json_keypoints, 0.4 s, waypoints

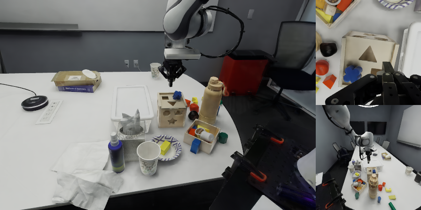R 593 -26 252, -1 3 -100, 58 82 2, 0. Camera 160 535 605, 56 -62 -56, -72 -69 4
{"arm": {"points": [595.0, -29.6, 371.8, 587.6, -33.9, 251.7, 599.2, -17.5, 252.1]}}

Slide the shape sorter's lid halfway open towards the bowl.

{"arm": {"points": [632.9, -55.4, 323.5, 625.9, -62.1, 203.5, 639.1, -47.1, 203.5]}}
